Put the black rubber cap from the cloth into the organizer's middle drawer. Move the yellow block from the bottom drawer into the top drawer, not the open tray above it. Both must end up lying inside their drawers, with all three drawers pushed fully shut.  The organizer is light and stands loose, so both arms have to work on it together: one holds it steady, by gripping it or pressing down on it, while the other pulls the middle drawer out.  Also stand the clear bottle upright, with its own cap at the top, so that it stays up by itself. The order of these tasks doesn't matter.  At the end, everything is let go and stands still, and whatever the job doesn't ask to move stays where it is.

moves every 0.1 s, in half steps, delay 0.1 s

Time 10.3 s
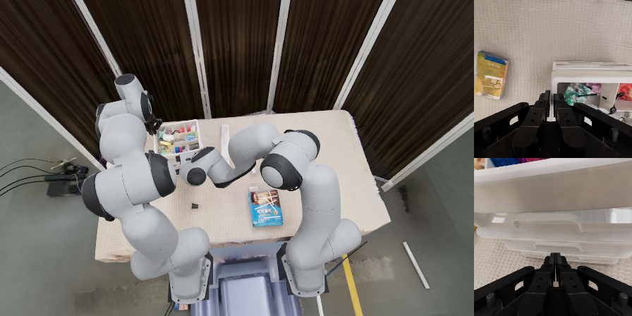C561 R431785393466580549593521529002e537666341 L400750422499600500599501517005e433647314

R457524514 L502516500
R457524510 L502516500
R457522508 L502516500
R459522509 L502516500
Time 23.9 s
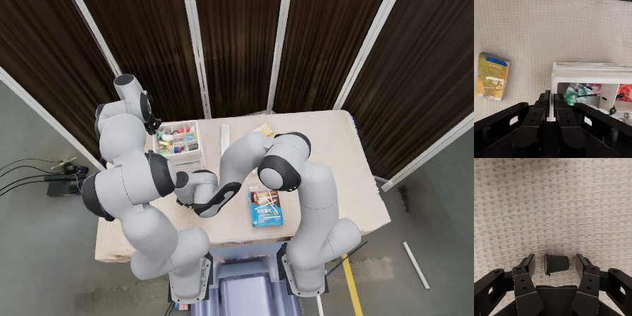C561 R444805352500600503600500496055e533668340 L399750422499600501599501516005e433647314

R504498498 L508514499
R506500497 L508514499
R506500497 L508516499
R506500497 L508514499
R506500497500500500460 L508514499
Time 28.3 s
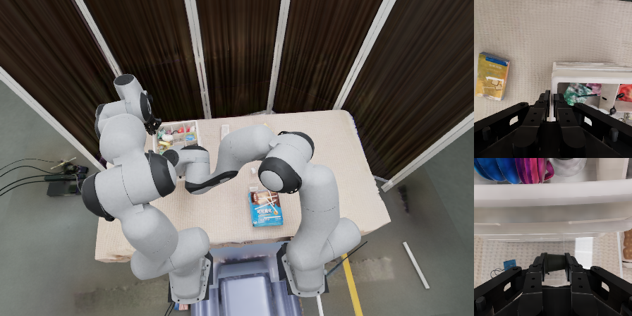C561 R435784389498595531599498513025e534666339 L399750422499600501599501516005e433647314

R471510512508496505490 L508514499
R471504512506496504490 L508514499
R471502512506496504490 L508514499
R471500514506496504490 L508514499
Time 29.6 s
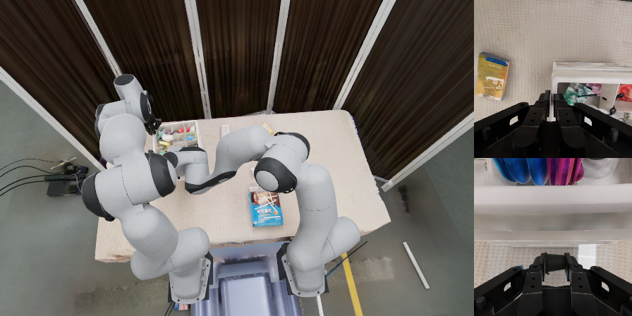C561 R432786390495594534599500515025e531668340 L399750422499600501599501516005e433647314

R500500498500500500518 L508514499
R502500498500500500518 L508514499
R502500498500500500511 L508514499
L508514499
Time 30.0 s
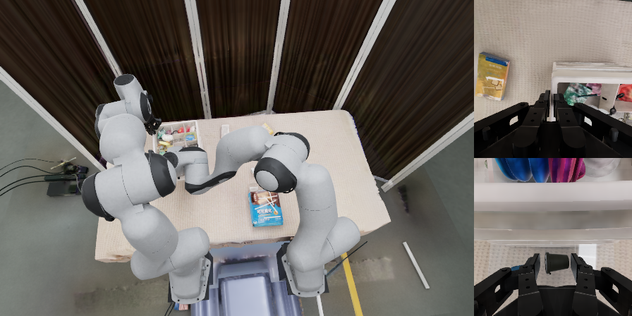C561 R431787390494594534599500515043e531668340 L399750422499600501599501516005e433647314

L508514499
L508514499
L508514499
L508514499
L508514499
L508514499
R502480498 L508514499
R502462496 L508514499
R505434492 L508514499
R505410486 L508514499
R512408471500500498500 L508514499
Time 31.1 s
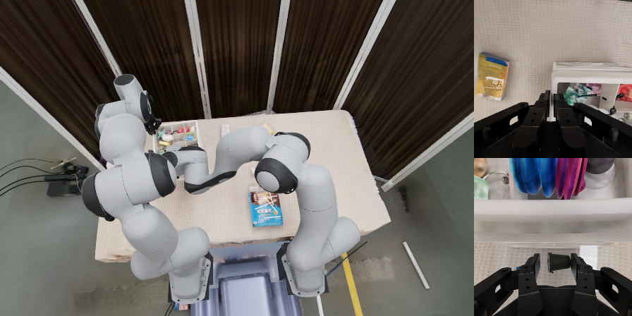C561 R430783391493593535599502515042e532667338 L399750422499600501599501516005e433647314

R522416458502500496500 L508514499
R533448422510500495500 L508514499
R541476393518500496500 L508514499
R544500385522502496500 L508514499
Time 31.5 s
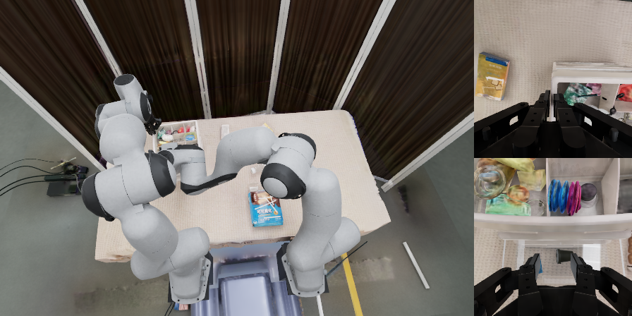C561 R428771386491592539599503515042e534661332 L399750422499600501599501516005e433647314

R541512389522500496500 L508514499
R536532425516500497500 L508514499
R531550462510500497500 L508514499
R526554500506502499500 L508514499
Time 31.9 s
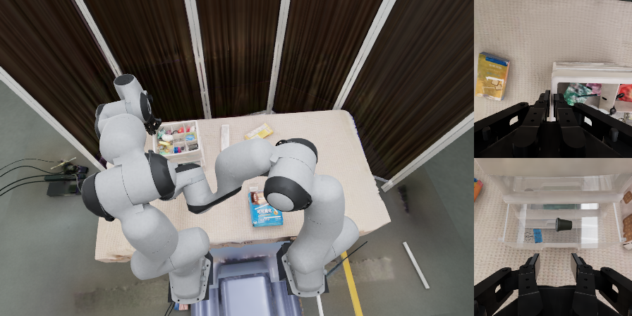C561 R431774370491587548599501516042e534657324 L399750422499600501599501516005e433647314

R518554520 L508514499
R508542529 L508514499
R499530532 L508514499
R491518537 L508514499
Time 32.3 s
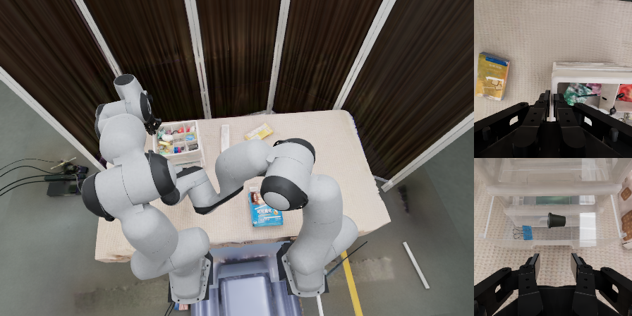C561 R434780372492586550599500515042e532658325 L399750422499600501599501516005e433647314

R484508545502500500500 L508514499
R482506553506498501500 L508514499
R481506557508498501500 L508514499
R481508559508498501500 L508514499
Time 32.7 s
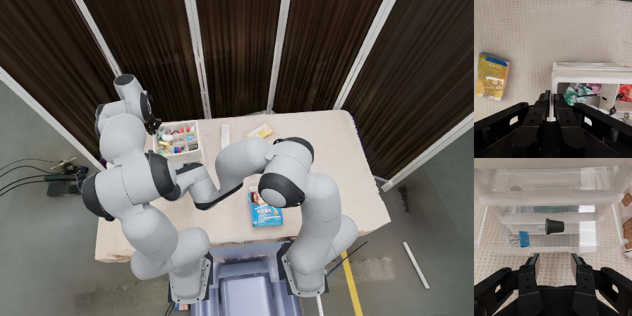C561 R434781378492585552599500515042e532660328 L399750422499600501599501516005e433647314

R481508559510500501500 L508514499
R482508553508500501500 L508514499
R482508549506500501500 L508514499
R483508541 L508514499
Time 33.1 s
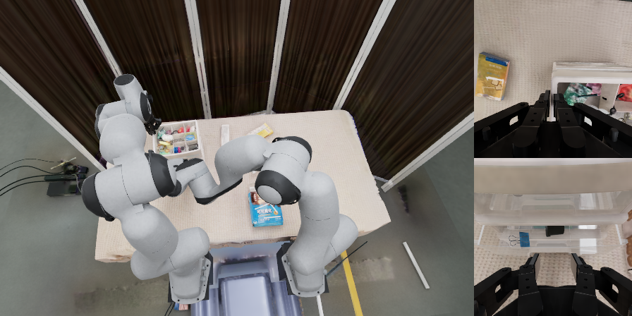C561 R433781386491583556599500515042e530662330 L399750422499600501599501516005e433647314

R483508537 L508514499
R483508533 L508514499
R486506529 L508514499
R486506527 L508514499
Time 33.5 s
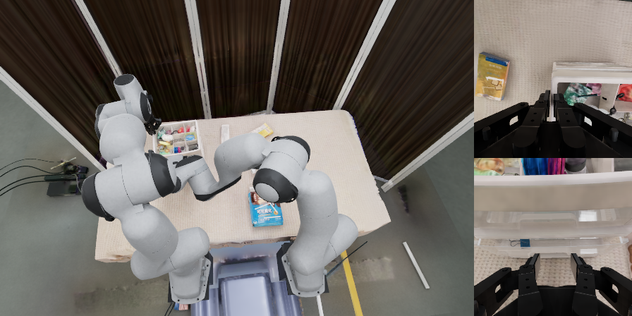C561 R432781390491582557599501514042e530663332 L399750422499600501599501516005e433647314

R488506525 L508514499
R488506525 L508514499
R488506525 L508514499
R488506521 L508514499
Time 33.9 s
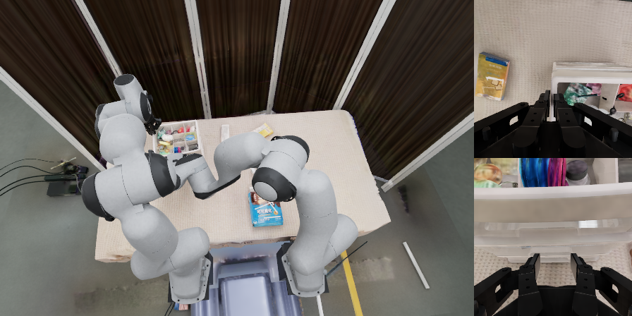C561 R431781393491582557599501514042e529664333 L399750422499600501599501516005e433647314

R489506515 L508514499
R491506511 L508514499
R491506509 L508514499
R493504509 L508514499
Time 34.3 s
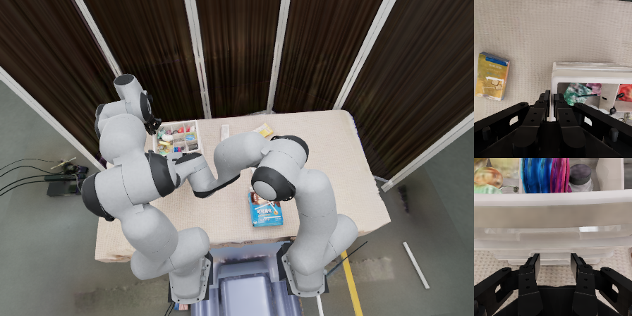C561 R431782394491582557599501514042e529665333 L399750422499600501599501516005e433647314

R493504509 L508514499
R495502508 L508516499
R498500506 L508516499
R499500506 L508516499
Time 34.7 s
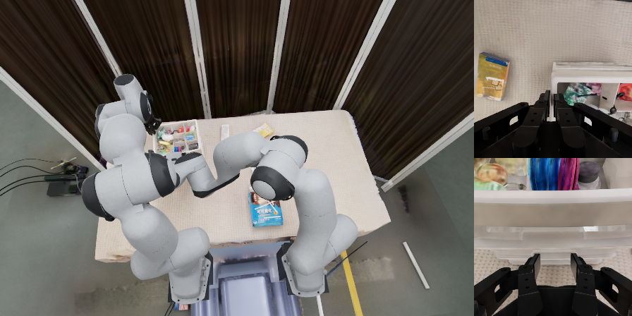C561 R430782394491582557599500516042e528665334 L399750422499600501599501516005e433647314

R499500506 L508514499
R499498506 L508514499
R499498506 L508514497
R499498506 L508514497
R499498506 L508514497
R499498506 L508514497
R499498506 L508514497
R499498506 L508514497
R500498502500502500460 L508514497
R502498498500502500460 L508514497
R503498486500502500460 L508514497
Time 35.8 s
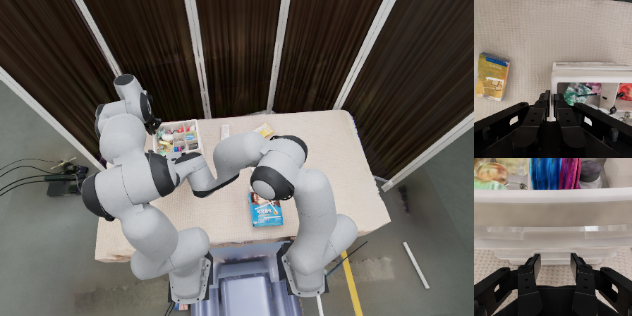C561 R429782394490582556599500516034e528666334 L399750423499600501599501516005e433647314

R510500475500502498474 L508516497
R517512463500500502490 L508514497
R520522452498498506500 L508514497
R518554453496490518500 L508514497
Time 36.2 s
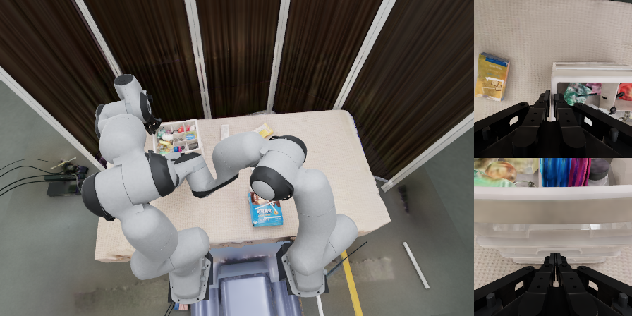C561 R428782393489582556599501517002e528666334 L399750423499600501599501517005e433647314

R522582458494484528500 L508514497
R525594468492484529499 L508514497
R526594474488486525499 L508514497
R517572485491492517499 L508514497
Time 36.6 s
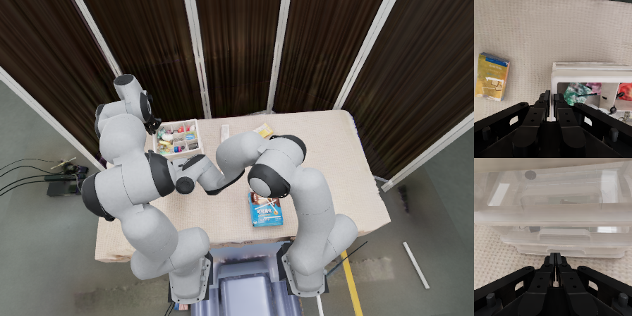C561 R428793391474580554596514526002e527669337 L399750423499600501599501517005e433647314

R504546494493496511499 L508514497
R492524503495500508499 L508514497
R485512509497500508499 L508514497
R485504509498500506499 L508514497
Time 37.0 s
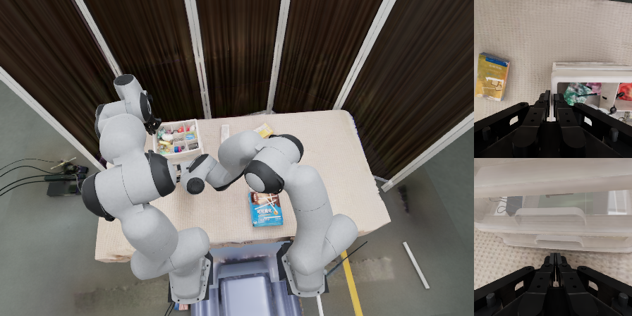C561 R430802392469581551594518529002e526674342 L399750423499600501599501517005e433647314

R487500509498500506499 L508514497
R487498509 L508514497
R487496509 L508514497
R486496503 L508514497
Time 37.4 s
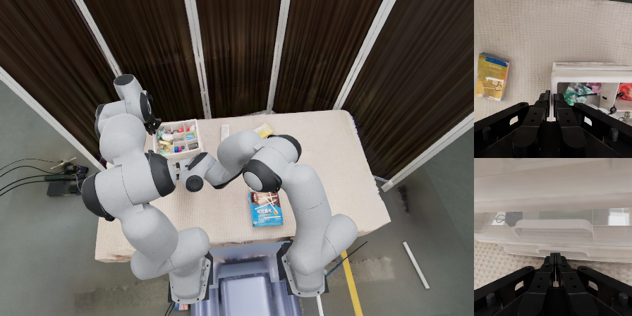C561 R428803395468580551594520528002e525677343 L399750423499600501599501517005e433647314

R484496497 L508514497
R483496489 L508514497
R481494488 L508514497
R477494488 L508514497
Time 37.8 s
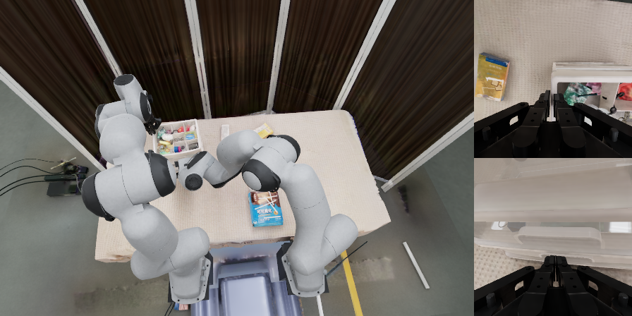C561 R426803396467580551593520529002e524678344 L399750423499600501599501517005e433647314

R475492488 L508514497
R479492488 L508514497
R485492489 L508514497
R487492489 L510516495
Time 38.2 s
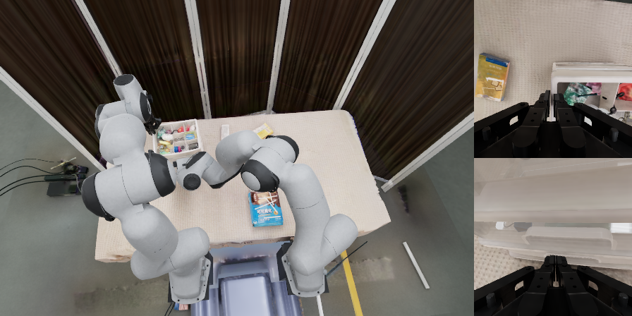C561 R424803396467580550593520530002e524679344 L399750423499600502599501517005e433647314

R487492489 L510514495
R487492489 L510514495
R487492491 L510514495
R489492491 L510514495
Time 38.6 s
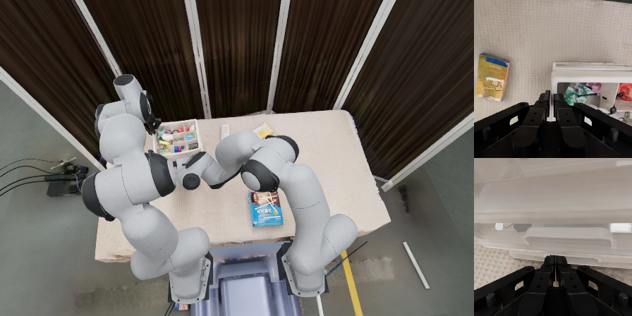C561 R424803396467580550594520528002e524679344 L399750423499600502599501517005e433647314

R489492491 L510514495
R489492491 L510514495
R489492491 L510514495
R489492491 L510514495
R489492491 L510514495
R489492491 L510514495
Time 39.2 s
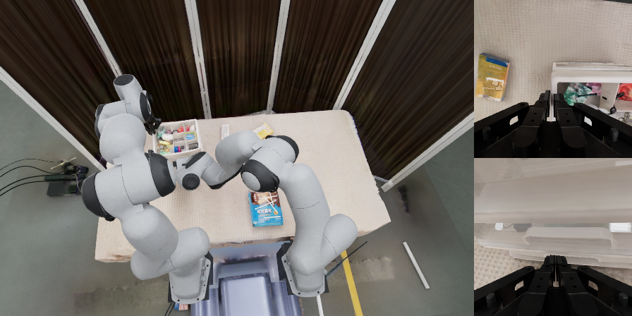C561 R424803396468580550594520528002e524679344 L399750423499600502599501517005e433647314

R491492485 L510514495
R492490479 L510514495
R494490471 L510514495
R497490464 L510514495
R498490454 L510514495
R501490444 L510514495
R504490434 L510516495
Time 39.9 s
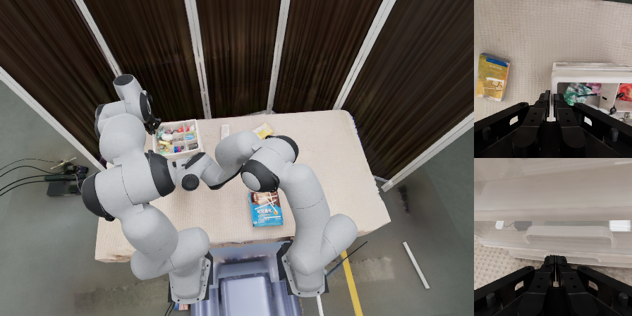C561 R424803396468580550594520528002e524679344 L399750423499600502599501517005e433647314

R506490428 L512516495
R508490426 L512516495
R510488429 L514516495
R510488429 L514516495
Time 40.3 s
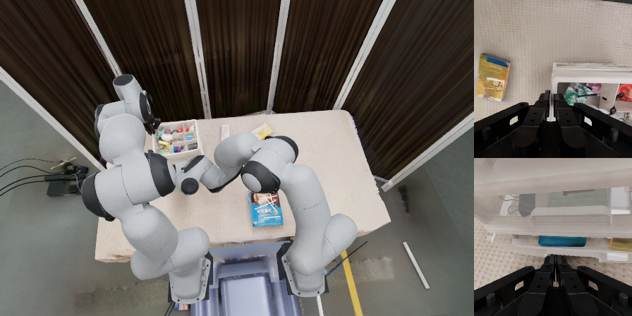C561 R424804391469581550594520527002e523678342 L398750423499600502599501517005e433647314

R510488431 L514514495
R510488433 L514514495
R510488433 L514514495
R512488435 L514514495
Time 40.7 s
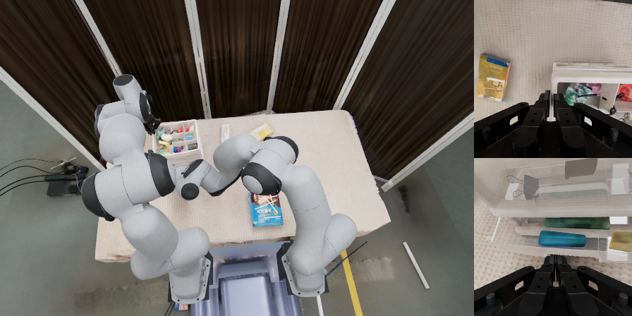C561 R425804385469581550594520527002e523676340 L398750423499600502599501517005e433647314

R512488435 L514514495
R515488445 L514514495
R516488453 L514514495
R519488463 L514514495
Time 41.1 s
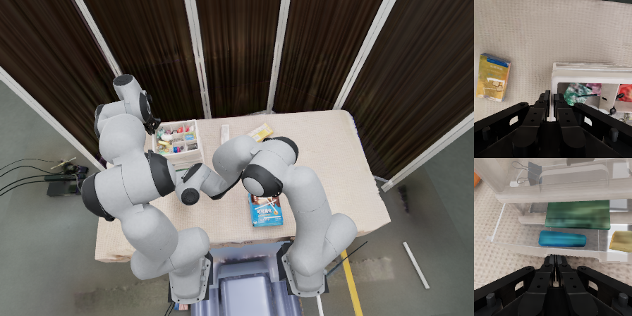C561 R425804380468581549594520527002e523674339 L398750423499600502599501517005e433647314

R523488470 L514514495
R526488474 L514514495
R530488476 L514514495
R537484471 L514514495
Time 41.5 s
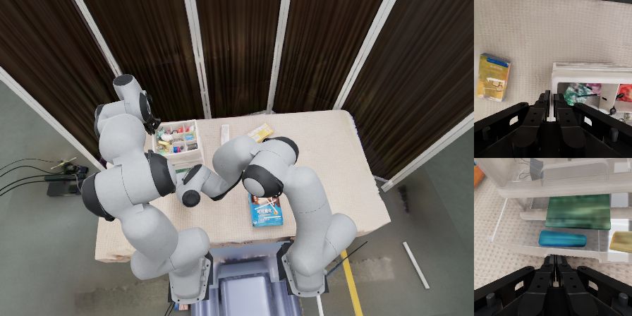C561 R426804378468581549594520528002e523673338 L398750423499600502599501517005e433647314

R541482467 L514514495
R545480466 L514514495
R549480468 L514514495
R550482476 L514514495
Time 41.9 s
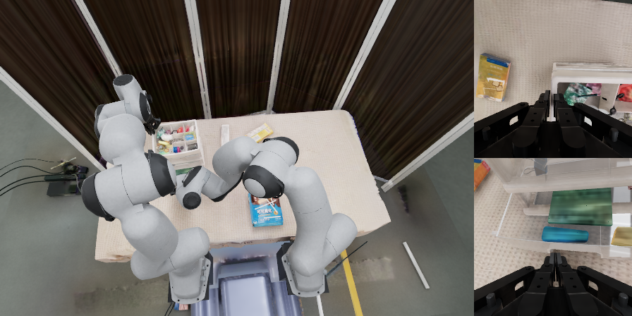C561 R426803375466581548593521529002e524672337 L398750423499600502599501517005e433647314

R548486484 L514514495
R547490490 L514514495
R545492492 L514514495
R545494494 L514514495
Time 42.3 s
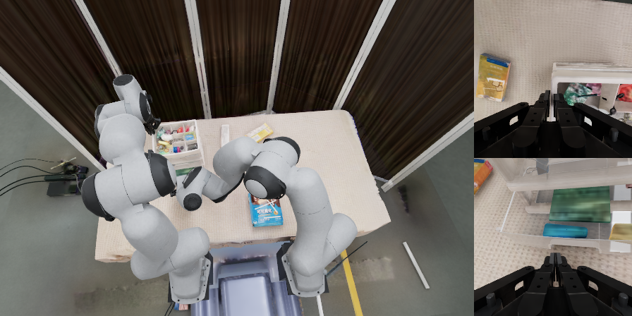C561 R426802373466581548593522529002e524671336 L398750423499600502599501517005e433647314

R545494494 L514514495
R543494494 L514514495
R537496495 L514514495
R527500494 L514514495
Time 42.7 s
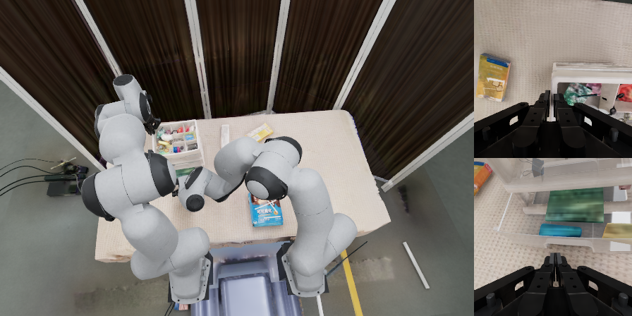C561 R429801373466580550593522529002e525669335 L398750423499600502599501517005e433647314

R514504495 L514514495
R504506496 L514514495
R496508500 L514514495
R494506501 L514514495
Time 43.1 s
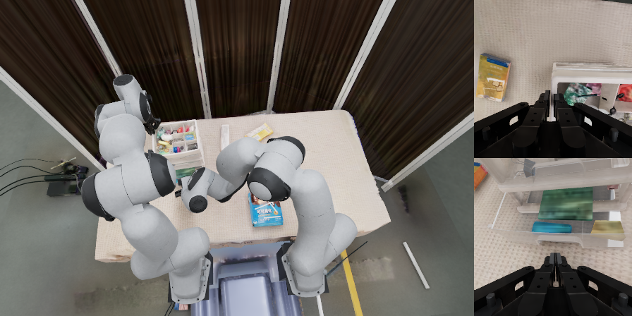C561 R432800372467580550594521528002e526667334 L398750423499600502599501517005e433647314

R494506501 L514514495
R494506501 L514514495
R492506501 L514514495
R492506501 L514514495
R492506501 L514514495
R492506501 L514514495
R492504501 L514514495
R492502501 L514514495
R494500501 L514514495
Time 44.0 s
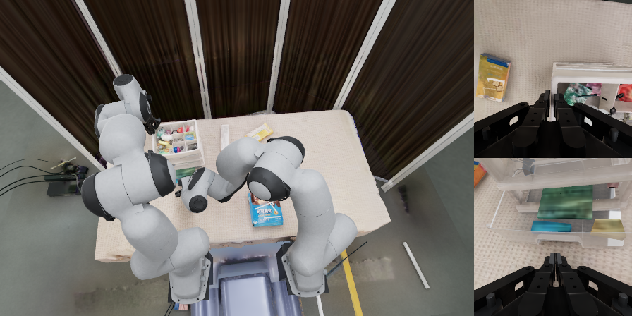C561 R432801372467580550594521528002e526667334 L398750423499600502599501517005e433647314

R496500502 L514514495
L514514495
L514514495
L514514495
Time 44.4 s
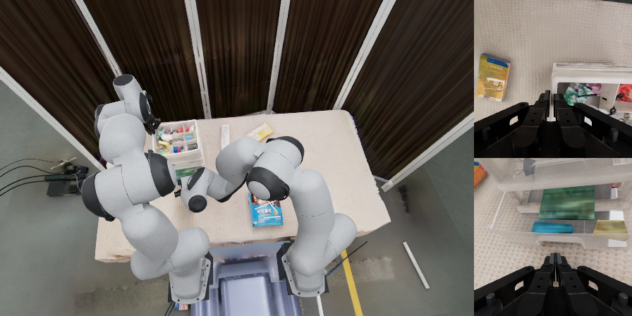C561 R432801372467580550594521528002e526668334 L398750423499600502599501517005e433647314

L514514495
L514514495
L514514495
R502482498501504492499 L514514495
R504466496501508486499 L514514495
R507432493502516474499 L514514495
R509400491505522466499 L514514495
R508398503503520468499 L514514495
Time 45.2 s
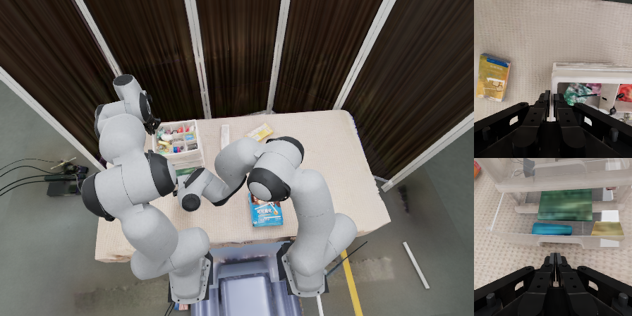C561 R431798373476583550596514524002e526667333 L398750423499600502599501517005e433647314

R507408515502516474499 L514514495
R507442539497510484499 L514514495
R507476559493506489499 L514514495
R508512553491504493499 L514514495
